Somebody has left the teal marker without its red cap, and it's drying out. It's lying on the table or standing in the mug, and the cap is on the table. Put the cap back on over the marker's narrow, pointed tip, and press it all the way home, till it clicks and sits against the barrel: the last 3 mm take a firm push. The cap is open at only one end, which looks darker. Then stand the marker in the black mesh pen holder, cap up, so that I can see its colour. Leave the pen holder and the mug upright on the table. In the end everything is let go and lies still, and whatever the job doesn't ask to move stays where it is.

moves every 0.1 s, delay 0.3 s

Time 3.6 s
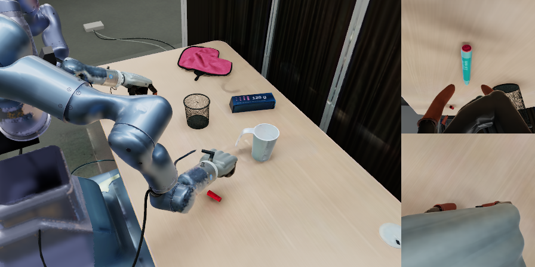C541 R503690416465590526553496585039e473590351 L450690502543578455573499569038e377613515

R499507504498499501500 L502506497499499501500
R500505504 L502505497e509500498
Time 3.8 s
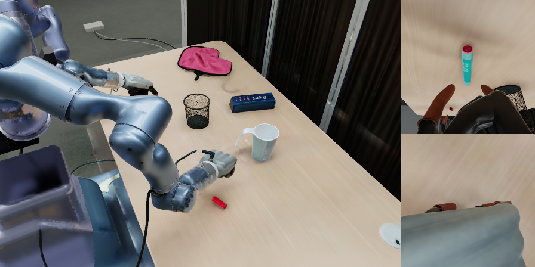C541 R503691417464590525552497585039e473591352 L450691501543578455573500569038e378614515

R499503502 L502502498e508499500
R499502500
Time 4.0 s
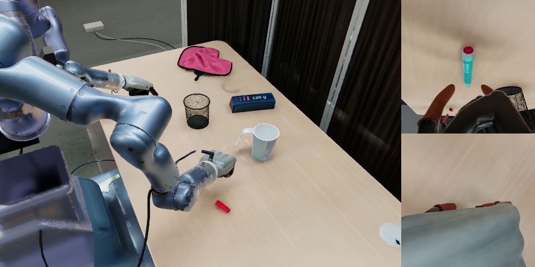C541 R503692418463590524552498585039e473592354 L451692501543578455572500569038e378614514

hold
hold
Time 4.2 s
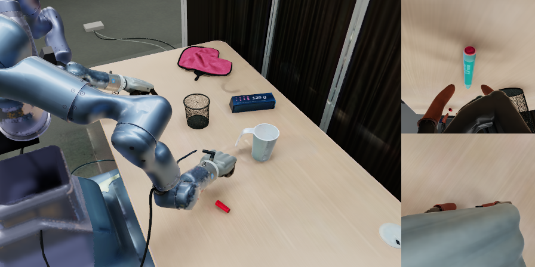C541 R503693419463590524552499586039e473593355 L451693500543578454572501570038e380615514

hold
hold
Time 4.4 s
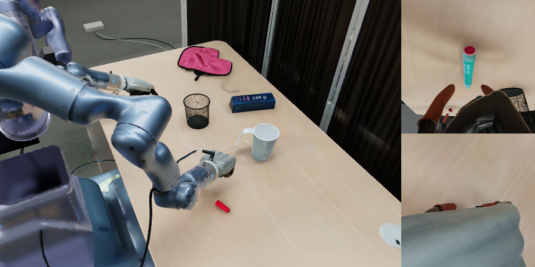C541 R503693419463590523552499586039e473593355 L451693500543578454572501569038e380615514

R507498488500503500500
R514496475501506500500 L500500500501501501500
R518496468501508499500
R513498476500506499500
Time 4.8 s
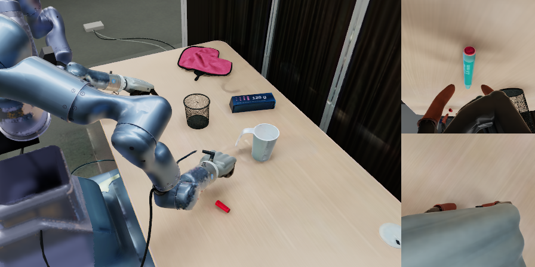C541 R503693418463590524552499585039e473593354 L451693500543578454572501569038e380615514

R510500481500506500500 L499500500
R510501483500506500500
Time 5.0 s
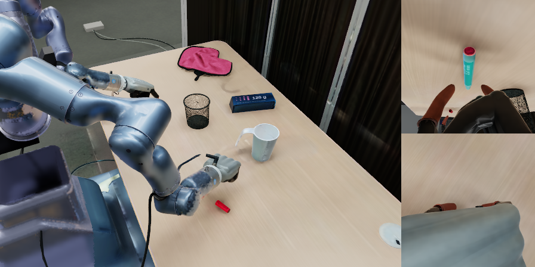C541 R507692411465590527557498582039e472592351 L451693500542578455572501569038e381614514

R510502483500505500500 L500500500501500501500e507498501
R509501487501504499500 Le508497501
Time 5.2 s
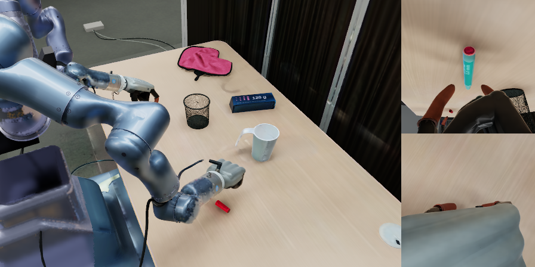C541 R508692409466590527559498581039e471592350 L451693500542578455572501569038e381614514

R506501489501504499500
R503502492500503500500
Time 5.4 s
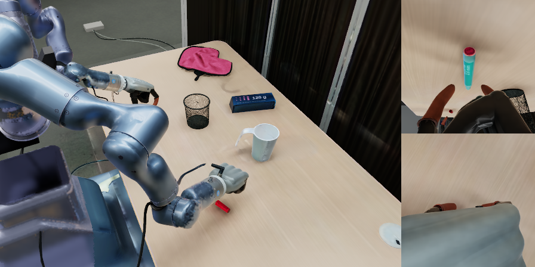C541 R511693405467590529563498578039e471593348 L451693500542579455572501569038e381614514

R504501493500503500500
R505500493 L500501500500501501500
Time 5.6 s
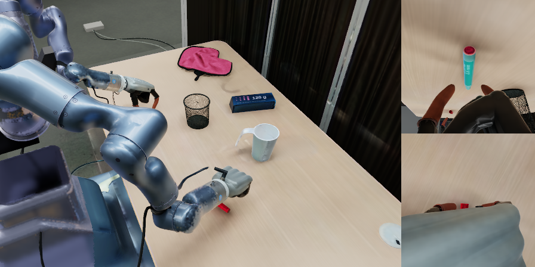C541 R512693403468590530564497577039e470593347 L451693500542579455572501569038e382614514

R505501493501503500500
R504501493
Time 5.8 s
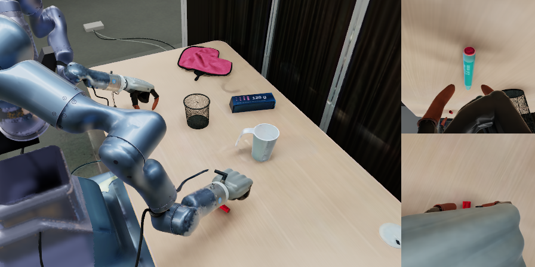C541 R512693401469590530565497576039e470593347 L451693500542579455572501569038e382614514

R501501495
R501500498
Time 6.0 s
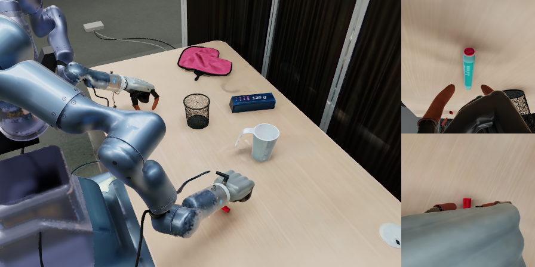C541 R513693400469590531567497574039e469594346 L451693500541579455573501569038e382614514

Le505498501
Le505498501
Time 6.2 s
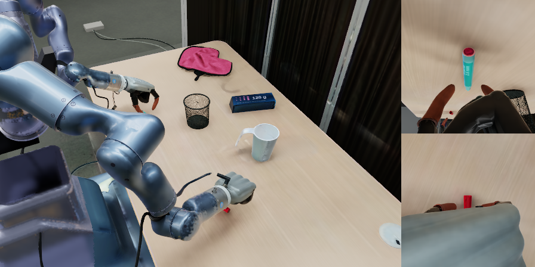C541 R514693399470590532568497574039e469594346 L451693500541579455573501569038e383614514

hold
hold
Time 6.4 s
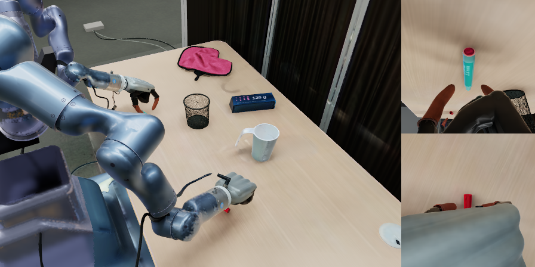C541 R514693399470590532568497574039e469594346 L451694500541579455573502569038e383613514

hold
R500507499500501500500 L499506501
